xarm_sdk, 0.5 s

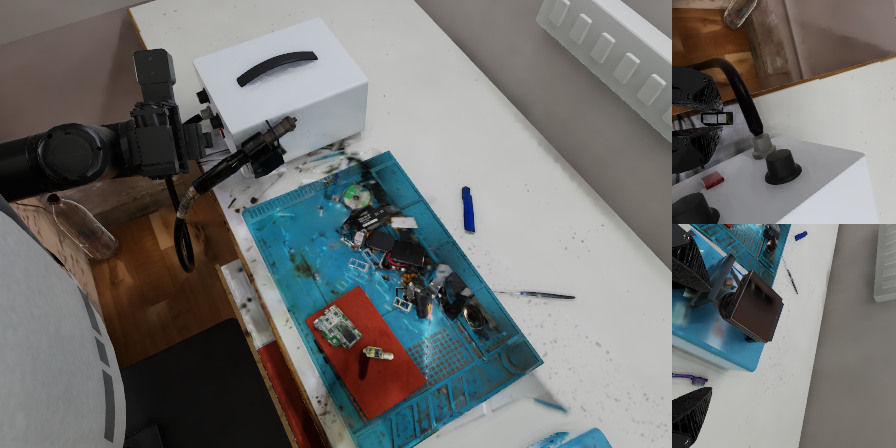R 372 -434 190, 73 35 -59, 40 -91 -4, 92. L 250 425 25, 23 61 -76, 94 -34 1, 14. Camera 219 -189 710, 23 43 -87, 89 -46 0
right.set_servo_cartesian([371.9, -433.7, 190.0, -176.2, -53.8, 20.8])
right.set_gripper_position(850)
left.set_servo_cartesian([249.6, 425.3, 25.4, 179.1, -40.6, 70.4])
left.set_gripper_position(126)

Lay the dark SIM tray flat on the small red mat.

left.set_servo_cartesian([244.1, 416.3, 39.1, 179.1, -40.7, 70.2])
left.set_gripper_position(39)
